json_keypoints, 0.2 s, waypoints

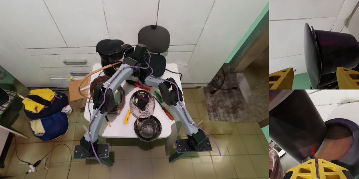R 569 111 80, 59 77 -25, 59 -62 -52, 0. L 561 82 267, 84 47 -25, -22 -13 -97, 50. Camera -178 38 957, 53 -1 -85, -5 -100 -2
{"right": {"points": [498.7, 18.4, 109.7, 563.3, 117.1, 85.0, 575.1, 104.7, 74.7]}, "left": {"points": [459.6, 25.0, 297.4, 553.1, 77.2, 232.9, 568.7, 86.1, 301.0]}}

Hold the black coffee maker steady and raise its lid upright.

{"right": {"points": [500.4, 20.5, 104.6, 564.8, 119.1, 79.4, 576.6, 106.7, 69.1]}, "left": {"points": [462.9, 27.8, 300.3, 556.7, 79.7, 236.1, 571.9, 88.8, 303.6]}}
